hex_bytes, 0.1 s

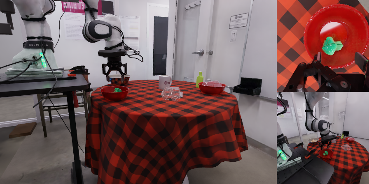R -132 154 859, 0 100 0, -100 0 7, 75. Camera 248, 0 24 97, 100 0 0

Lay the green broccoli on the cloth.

7FB8018677F8804803287
